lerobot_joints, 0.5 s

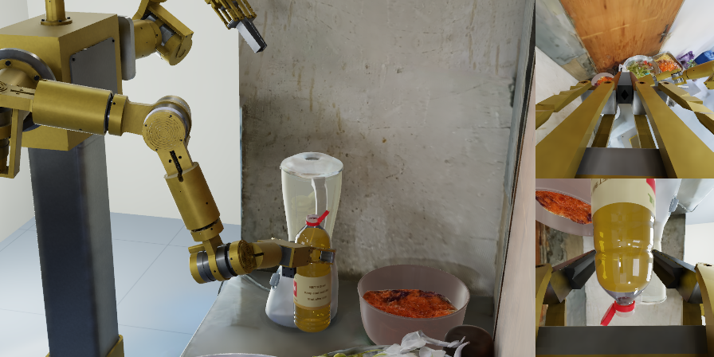R joints -11 88 -94 -59 -72 64 23, 567 -72 272, 19 91 -36, -98 21 0, 74. L joints 121 -98 -136 -56 44 -59 143, 423 -12 714, 64 -31 -70, -44 -90 0, 0. Camera 857 -1698 1060, -22 91 -35, 97 24 0
{"right_j1.pos": -10.5, "right_j2.pos": 88.4, "right_j3.pos": -94.1, "right_j4.pos": -58.7, "right_j5.pos": -72.0, "right_j6.pos": 63.7, "right_j7.pos": 22.6, "right_grip.pos": 81, "left_j1.pos": 121.3, "left_j2.pos": -97.9, "left_j3.pos": -136.2, "left_j4.pos": -56.3, "left_j5.pos": 43.8, "left_j6.pos": -58.5, "left_j7.pos": 142.7, "left_grip.pos": 0}

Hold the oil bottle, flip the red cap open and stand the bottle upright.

{"right_j1.pos": -24.1, "right_j2.pos": 86.5, "right_j3.pos": -96.0, "right_j4.pos": -40.2, "right_j5.pos": -76.5, "right_j6.pos": 64.3, "right_j7.pos": 28.6, "right_grip.pos": 36, "left_j1.pos": 121.4, "left_j2.pos": -97.7, "left_j3.pos": -136.1, "left_j4.pos": -56.5, "left_j5.pos": 43.8, "left_j6.pos": -58.4, "left_j7.pos": 142.4, "left_grip.pos": 0}
